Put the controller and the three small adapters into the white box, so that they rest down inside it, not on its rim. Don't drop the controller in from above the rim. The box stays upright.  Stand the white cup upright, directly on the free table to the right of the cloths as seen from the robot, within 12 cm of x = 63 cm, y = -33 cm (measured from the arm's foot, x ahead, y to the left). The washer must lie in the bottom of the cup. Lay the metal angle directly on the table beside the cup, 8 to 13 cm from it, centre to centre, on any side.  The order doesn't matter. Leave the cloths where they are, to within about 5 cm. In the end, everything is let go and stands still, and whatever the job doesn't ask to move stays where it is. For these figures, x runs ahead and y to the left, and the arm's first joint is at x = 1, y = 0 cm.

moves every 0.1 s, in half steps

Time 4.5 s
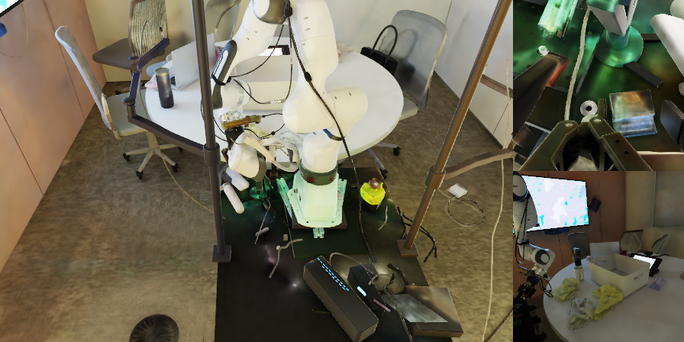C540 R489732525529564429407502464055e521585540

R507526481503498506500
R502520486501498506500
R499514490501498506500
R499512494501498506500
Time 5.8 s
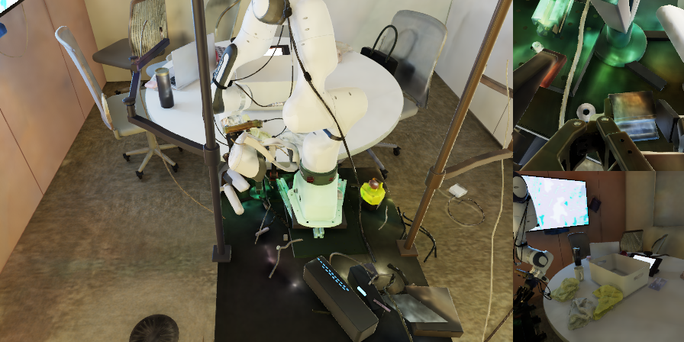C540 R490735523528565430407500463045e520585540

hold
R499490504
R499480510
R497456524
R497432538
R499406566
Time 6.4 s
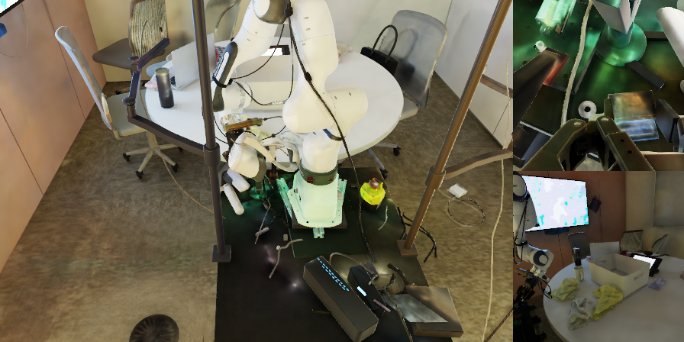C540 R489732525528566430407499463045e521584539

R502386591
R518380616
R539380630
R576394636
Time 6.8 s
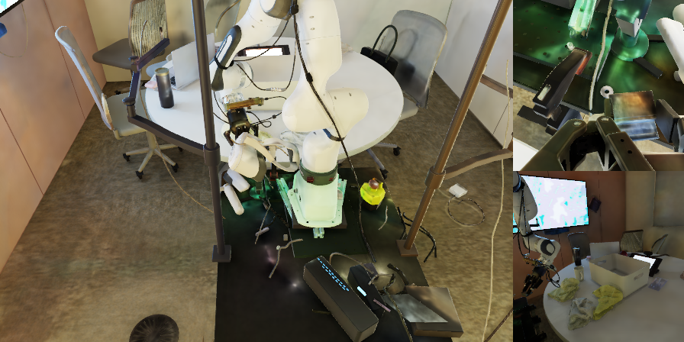C540 R492718540527567431407499463045e527579535

R607408634
R640426624
R664440613
R679452605
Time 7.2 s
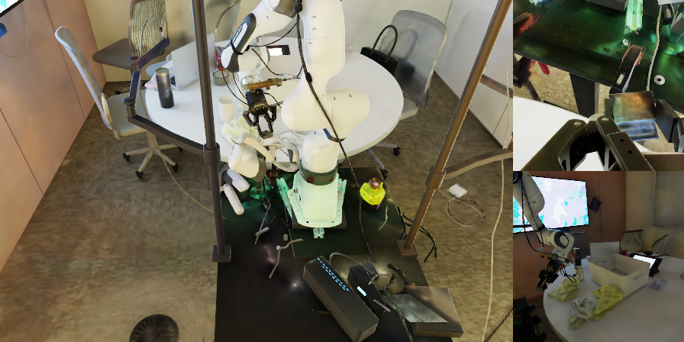C540 R512710559527567431407499463045e534576535

R684456600
R687458596
R685458596
R684464598
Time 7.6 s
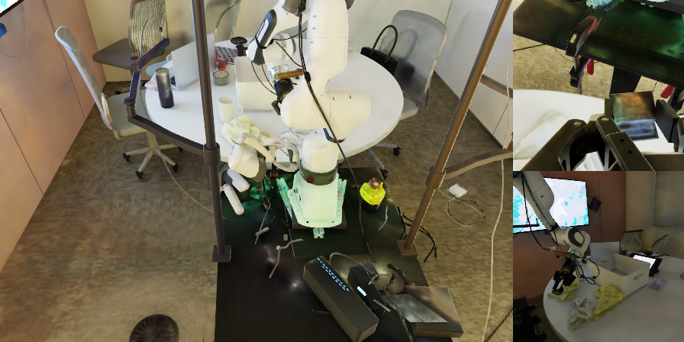C540 R541706573527567431407500463045e542577537

R682472598
R684488600494502497490
R684504600494502497490
R682522598492502497490
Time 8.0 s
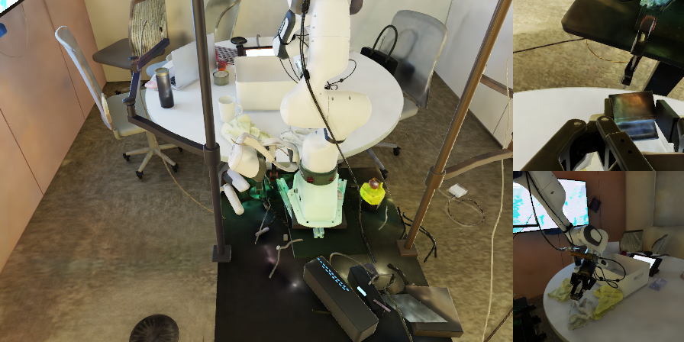C540 R568705586528568432407500462045e549581542

R681534595492504497490
R677550591492504497490
R673560590492504497490
R666572585492502499490
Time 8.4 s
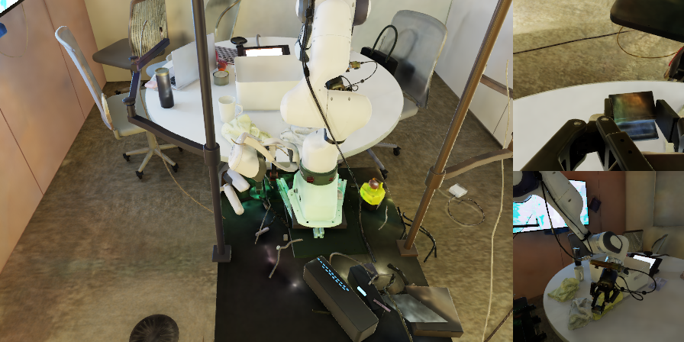C540 R594713597527568432407500463045e557592552

R658580582492502499490
R640582572494502497490
R622580565494502497490
R596570553494502497490
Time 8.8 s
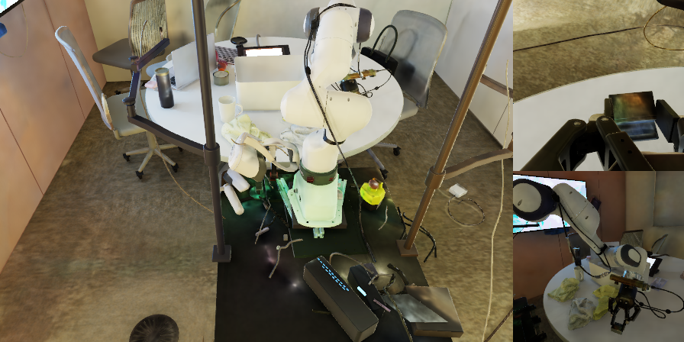C540 R614726606527567431407499463045e565609560

R578560547494502497490
R556544536494502497490
R543532528495502495490
R532526520495502495490
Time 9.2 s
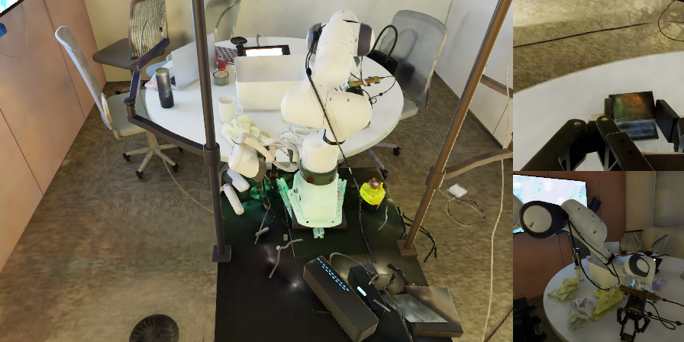C540 R621735609527567431407499462045e568621564

R526522516495502495490
R521518511496502497490
R519514507
R518504504
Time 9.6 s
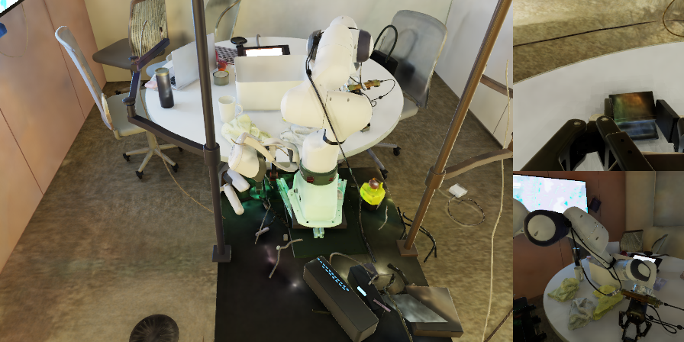C540 R622740611528567431407499462045e569627565

R516498504
R514498502
R514498502
R514498502
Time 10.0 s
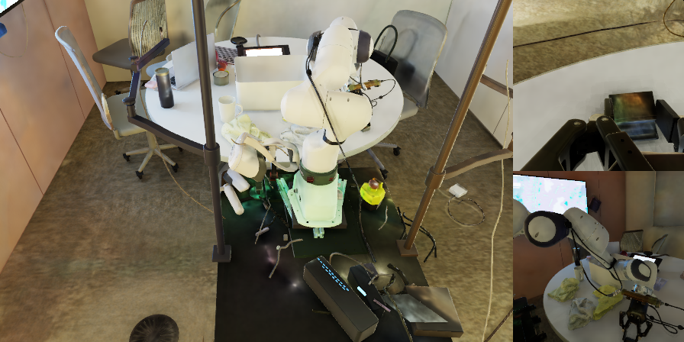C540 R622740611528567431407500462045e569627565

R512498502
R508496501
R502496500
hold
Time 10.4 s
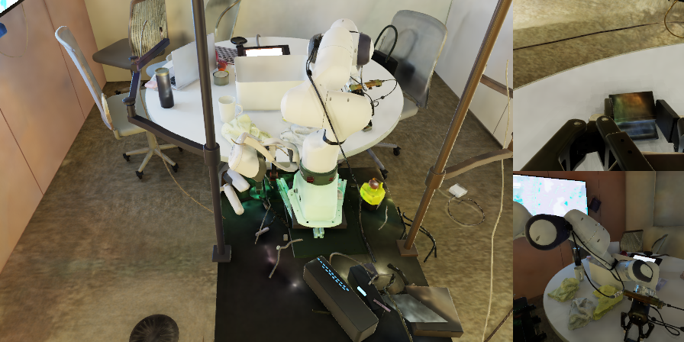C540 R624740611528566430407500463045e570630566

R496496499
R496496499
R496496499
R496496499
R496496499
R496496499
R496496499
R496496499
R496496499500502500514
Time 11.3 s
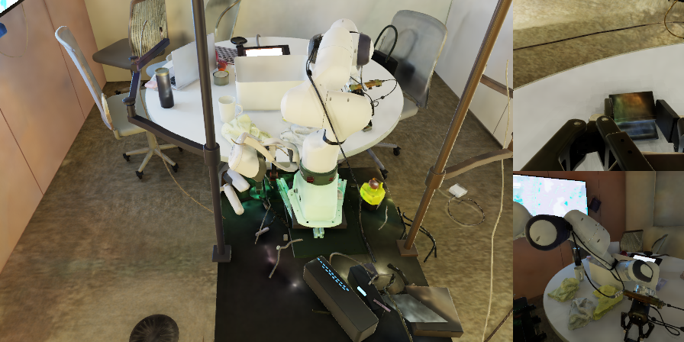C540 R624740611528566430407500463045e570630566

R496496499500502500513
R498496500500502500513
R498498500500502500508
hold
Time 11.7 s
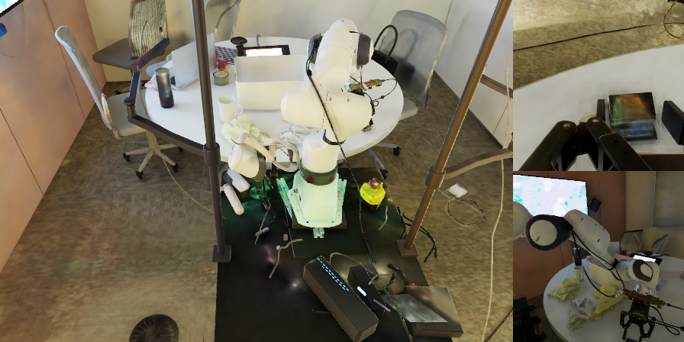C540 R624739611528565429407500463057e570630566

hold
hold
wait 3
R500490498
R500478500
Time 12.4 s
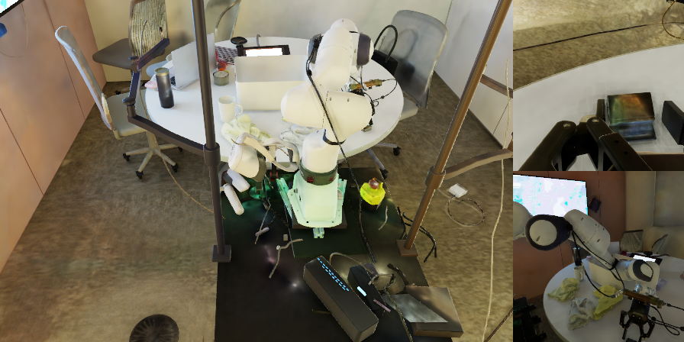C540 R624739611527565429407499464057e569629566

R492448497
R483420494
R456404482
R432398468
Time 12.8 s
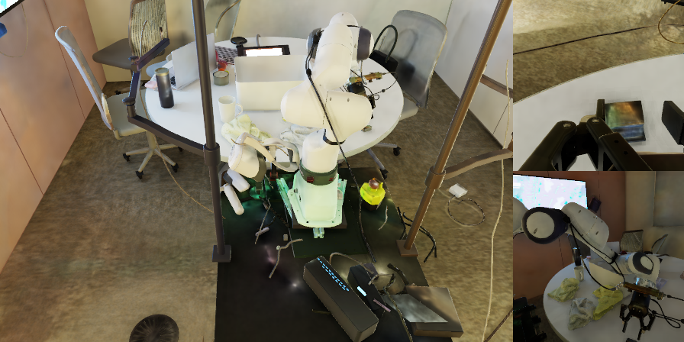C540 R623732612527566429407500464057e569625565

R392402449
R362410433
R330416416
R311422404
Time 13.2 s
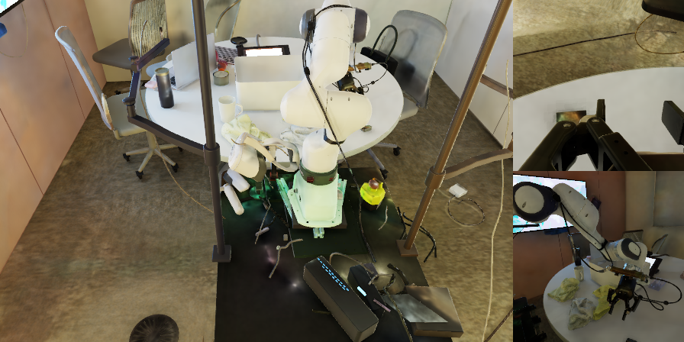C540 R603717607526565429407498464057e560606560

R303430394502498498500
R303438388
R308452385506496499476
R312464383508496499476
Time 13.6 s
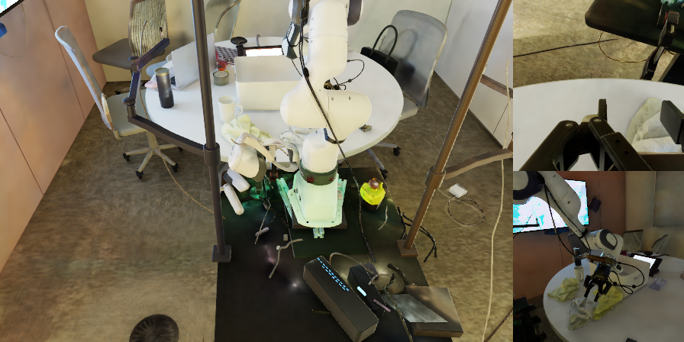C540 R573708594526564428407497463050e550590551

R316480384510496497479
R318492384510498497488
R320504385510498497500
R322514385510496497500
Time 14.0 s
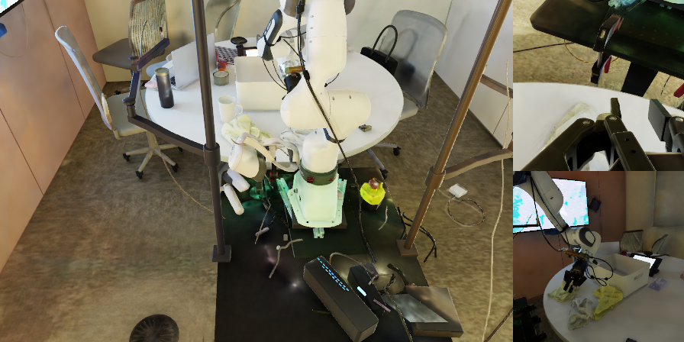C540 R548706581526565429407496462033e543581542

R326522387510496497500
R328528388510496497500
R340536389510496499500
R351542391510498499500
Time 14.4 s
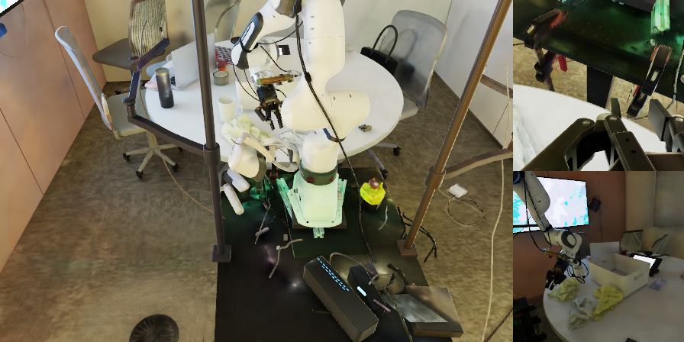C540 R516710562528566430409496460033e534578536

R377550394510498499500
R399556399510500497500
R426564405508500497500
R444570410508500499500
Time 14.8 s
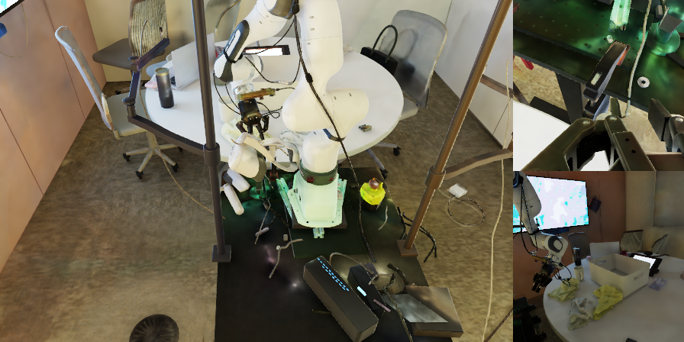C540 R500718547528568432409496458033e529578535

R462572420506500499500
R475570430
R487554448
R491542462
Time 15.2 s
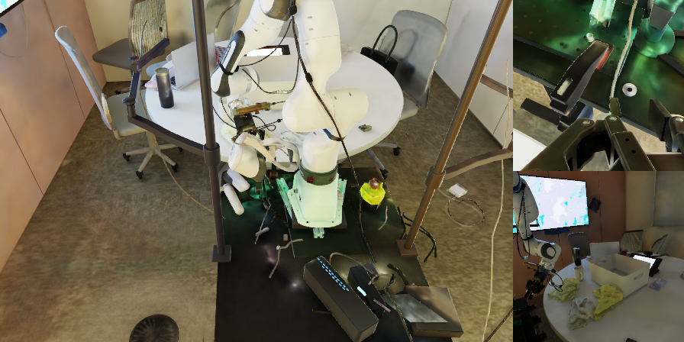C540 R497726538529568432409497458033e526580536

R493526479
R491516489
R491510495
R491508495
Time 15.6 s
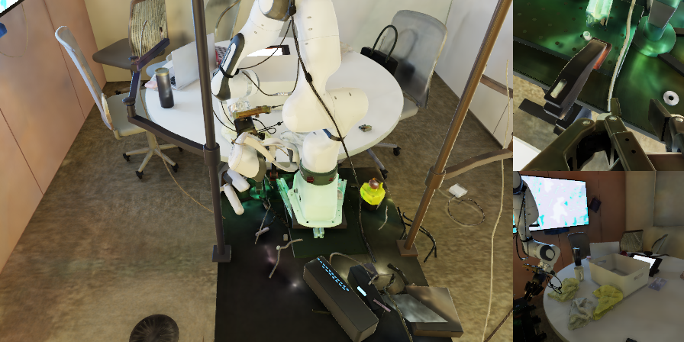C540 R497728536528568433409497459033e525580537

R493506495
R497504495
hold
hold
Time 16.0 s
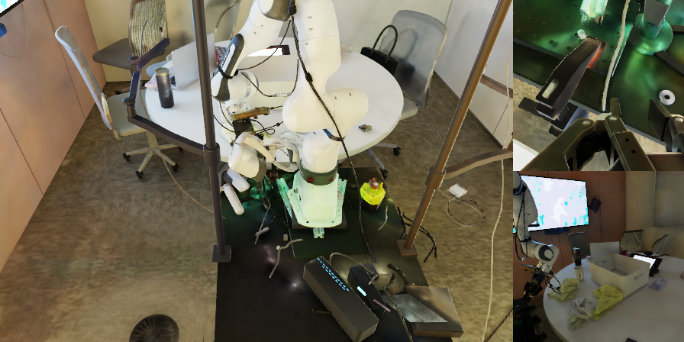C540 R496729535528569434409498459033e525580537

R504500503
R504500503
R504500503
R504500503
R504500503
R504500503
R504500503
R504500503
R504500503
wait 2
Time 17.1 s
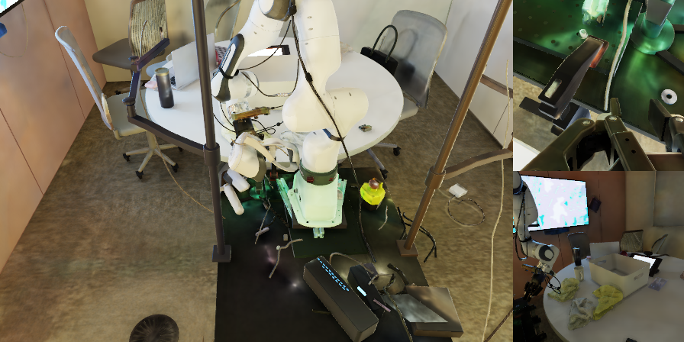C540 R496729536528569434409498459033e525580537

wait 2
R492500497500504500500
R484500496502506500500
R465500489502514500500
R448500483504522503500
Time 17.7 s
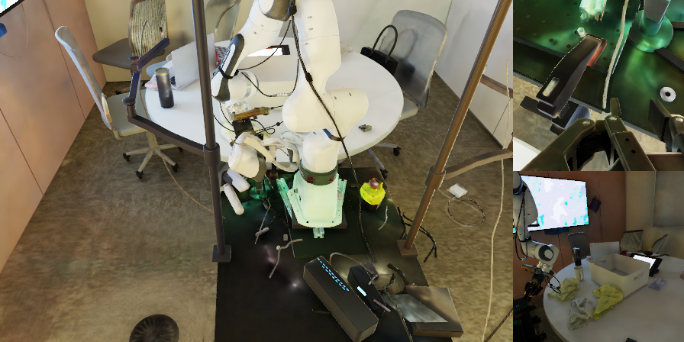C540 R495729536527570434408499461033e525580537

R438500477504528503500
R437500477504528503500
R450500481502524502500
R462498485502520502500
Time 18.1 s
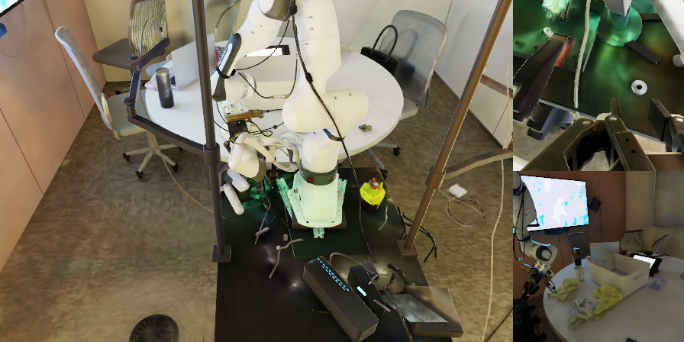C540 R488729533520572433405499470033e524580536

R473498488500514502500
R481496491500510502500
R485496492498508502500
R487496492498508502500
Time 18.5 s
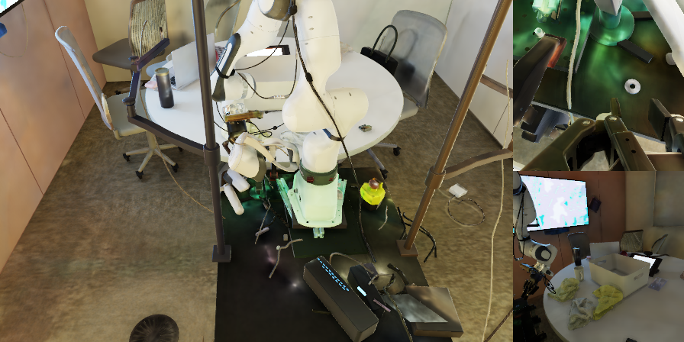C540 R486730533518572433404499472033e524580536

R487496492498508502500
R489496492498506502500
R491496495
R494498497
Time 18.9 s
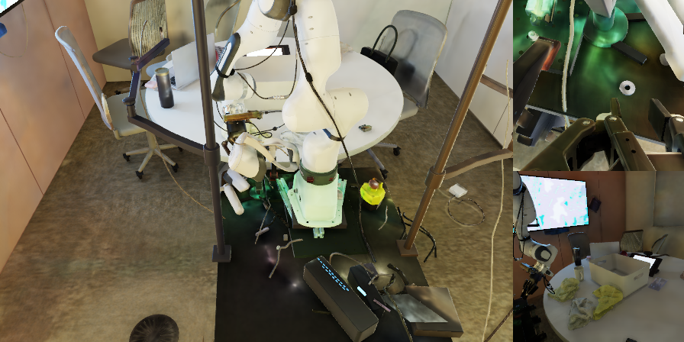C540 R485729532516571432403498475033e524580536

R496498497
hold
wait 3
R503504492
R504510482
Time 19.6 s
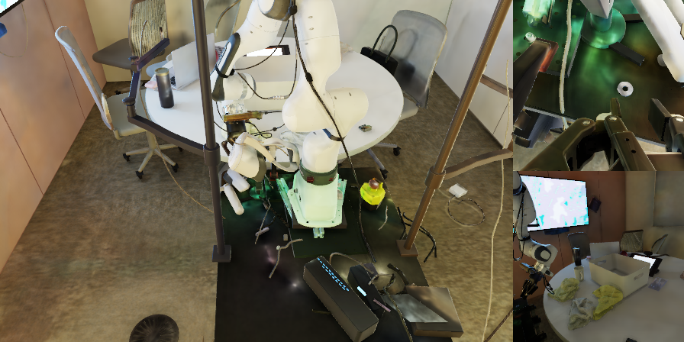C540 R485729532516571432403498475033e524580536

R509518467
R512526453
R513528449
R513530449502498500500
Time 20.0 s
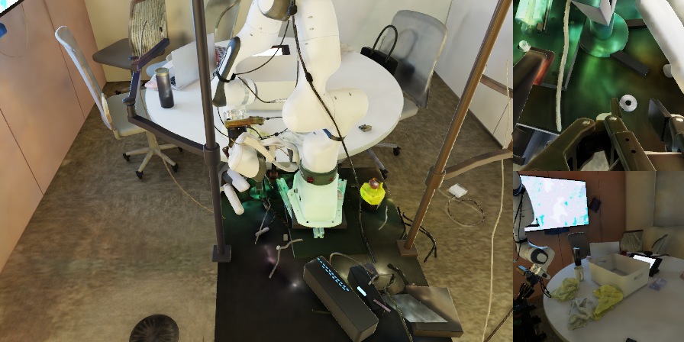C540 R487732526516572432403498476033e524580536

R509526465
R505522476
R499518490
R497518495
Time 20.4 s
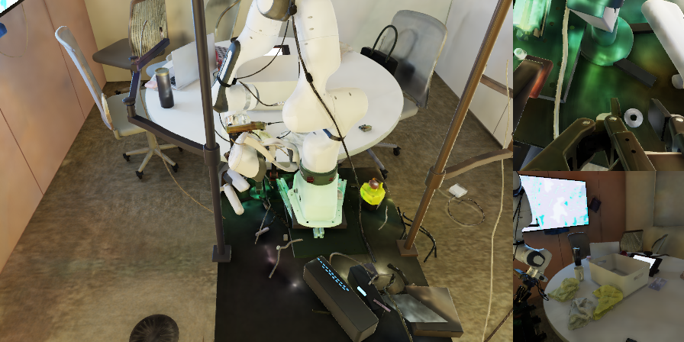C540 R488735522516572433403499475033e523580536

R496520497
R496522497
R496522497
R496522499
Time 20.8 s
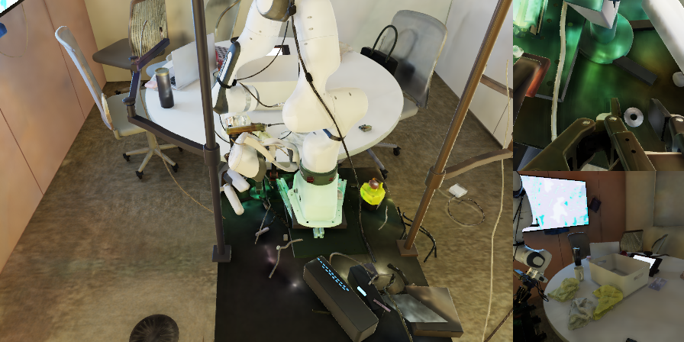C540 R488736522516573433403498475033e523581536

R498518500
R498516502
R497512504
R497512504
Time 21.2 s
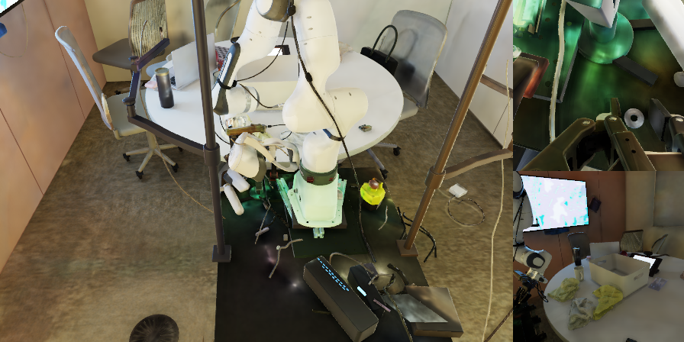C540 R488737521516573433403498476033e523582537

R497512504
R497512504
R497510504498500500466
R497510506498500500466
R497510506498500500468
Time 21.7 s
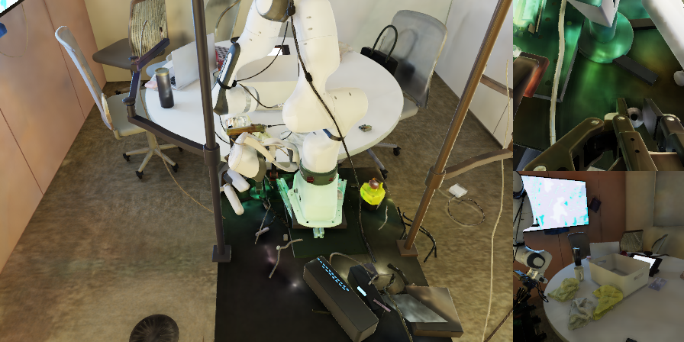C540 R488737522516572433403498476020e522582537

R496506501500498500478
R498506502500498500482
R498506502500498500482
R498506502500498500482
R498506502
R498506502
R500506502
R500506502
R500506502
R500506502
R500506502
R500506502
R499494504
R499484504
R498464512
R498446518
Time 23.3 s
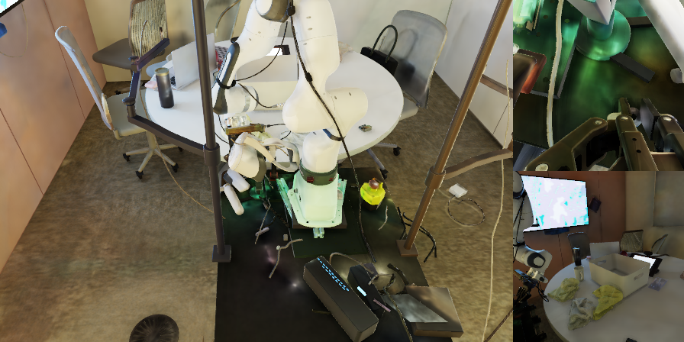C540 R487736522516572433403498475017e522581537

R493420537
R490400559
R485378595504500501490
R483366621506502501490
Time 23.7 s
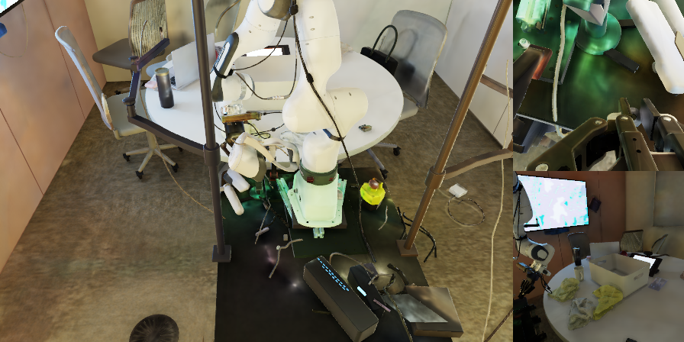C540 R483726531515573433403497475017e524578533

R484366647516504500490
R486372664522504501490
R490386674532504502490
R492400679540506501490
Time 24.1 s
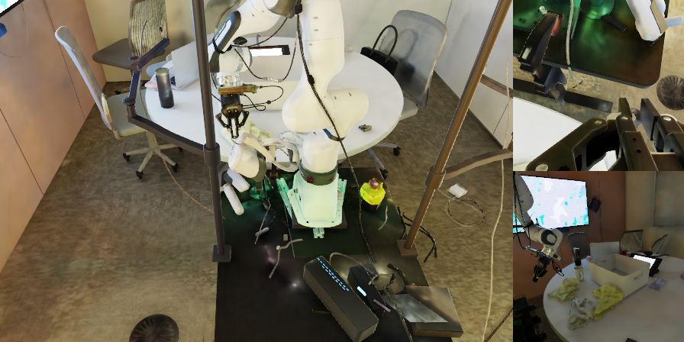C540 R478712553511580441403496476017e528574528

R493416683548508503490
R493428687554510501490
R491448686554510503490
R491462682552510503490
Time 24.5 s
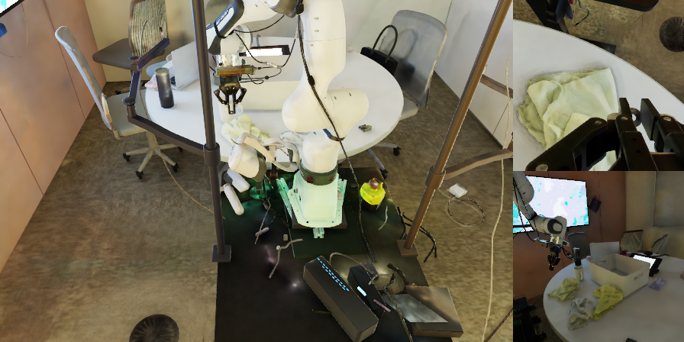C540 R474701585505594466402498479017e529572527

R493478667544508502490
R493492656538508501490
R490508646532506500490
R487520642528506502490
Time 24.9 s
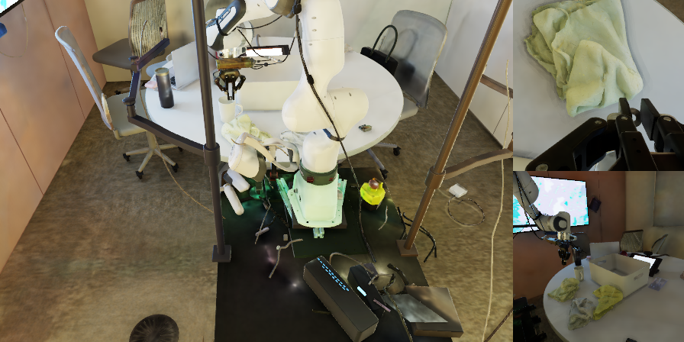C540 R472700608501599485402499482017e529575531

R486528635524506501490
R484532631522504501490
R486530617518504498490
R486528603514504498490
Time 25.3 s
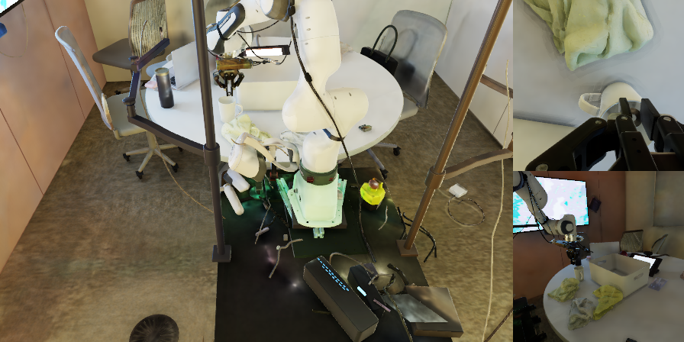C540 R470705625499600496402498482017e527581539

R489520577510504497490
R494510558508504497490
R499502538506504497490
R503494525505504497490
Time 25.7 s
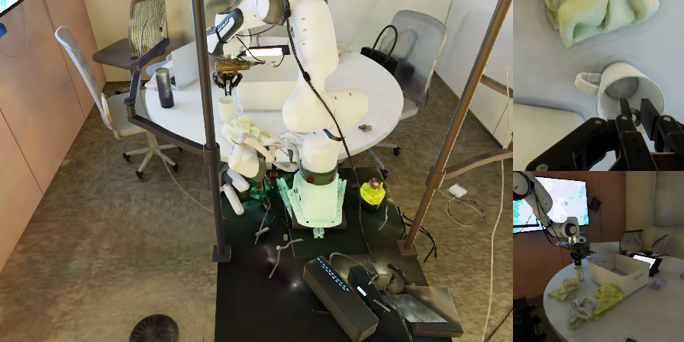C540 R468709632499600498402499482017e525586543

R506488517
R508488513
R511488510
R511488510
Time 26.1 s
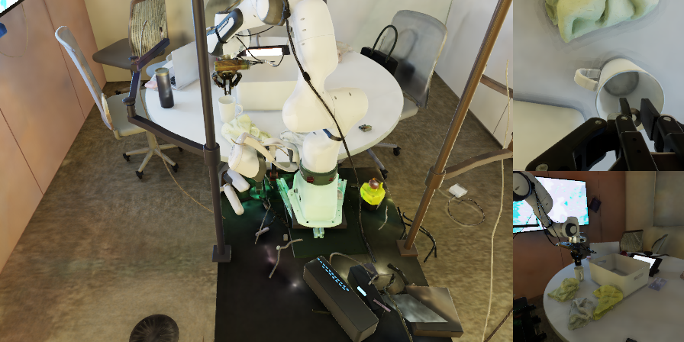C540 R467708633499600499401499483017e524587544

R509490505
R508492503
R506494499
R505496495
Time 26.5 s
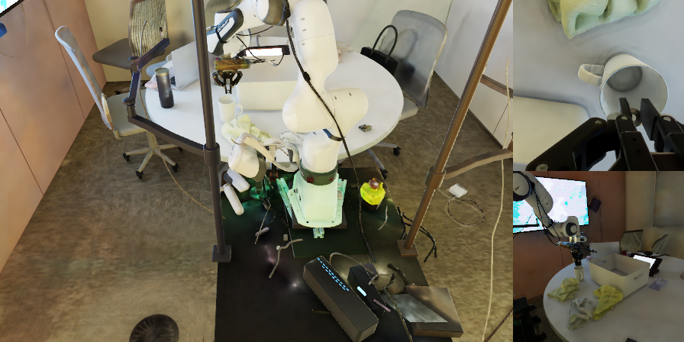C540 R468708634500600500401500484017e525587544

R505496495
R503496494
R503496496
R503496496
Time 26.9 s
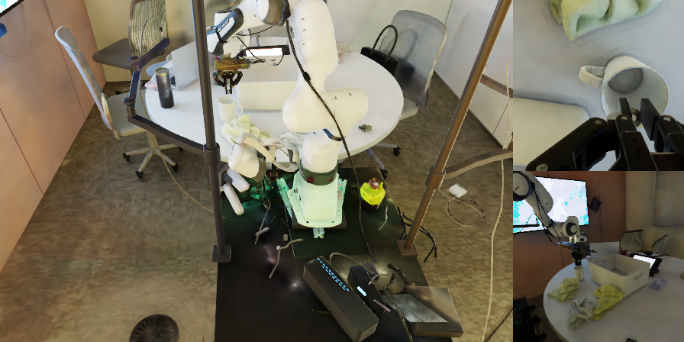C540 R468708634501600500401500484017e525587544

R502496498
R502496498
hold
hold
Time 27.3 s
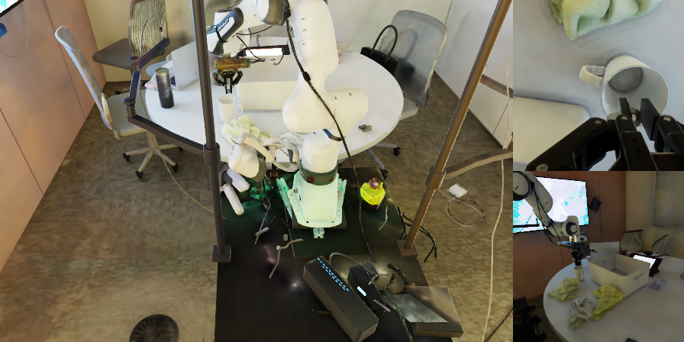C540 R468707634501600500401501484017e525587544

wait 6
R496510501
R492516503
R485532508502498502490
R478548515
R475560517
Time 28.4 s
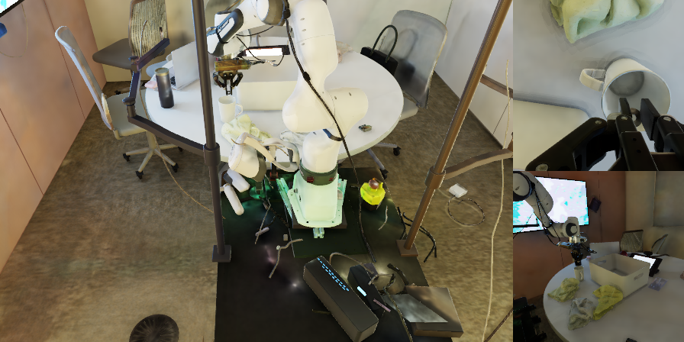C540 R469710633501600499401501484017e524587544

R475566519
R475566521
R477564521
R479560523
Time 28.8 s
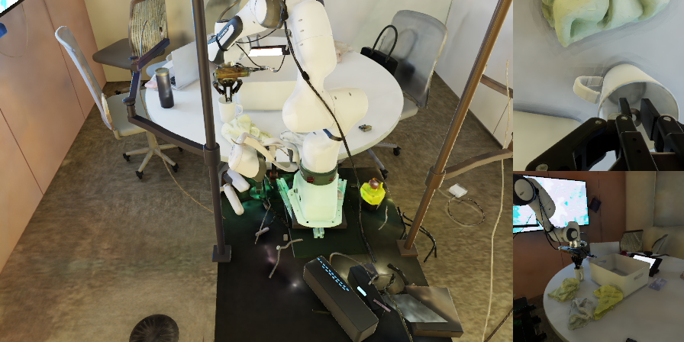C540 R468718633500600498401500483017e523591547

R481560524
R483552524
R483544524
R483532524
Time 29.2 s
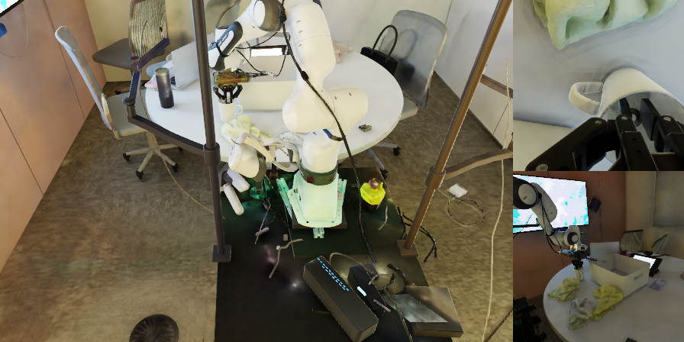C540 R468724633500600498401500483017e522594549

R483522524
R483514524
R483512522
R483512522
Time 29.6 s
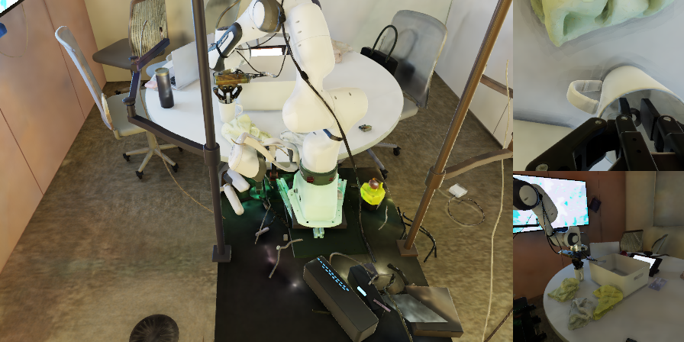C540 R467724633500600499401500483017e522595550

R485512518
R488512513
R495508507
R499502504
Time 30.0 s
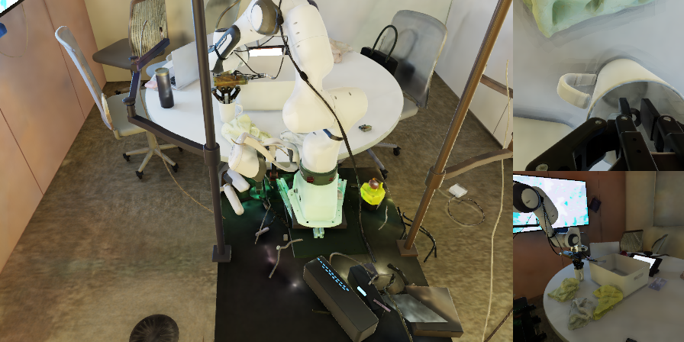C540 R465726636500600500401500483017e521597551

hold
R502494498
R503496496
R503496496
R503496494
R503496494
R503496494
R503496494
R503496494
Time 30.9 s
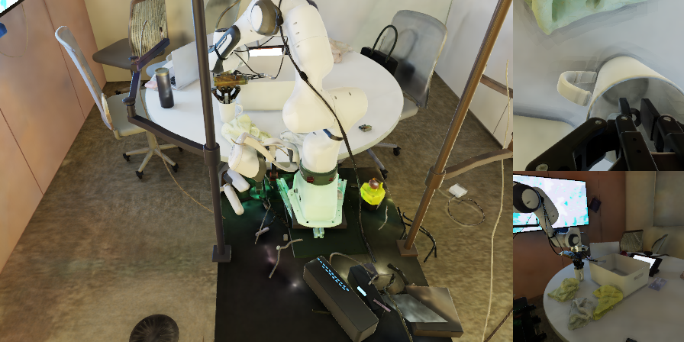C540 R465726636500600501401500483017e520597551

R503496494498500500514
R503496494498500500507
R503496494498500500507
R503496494
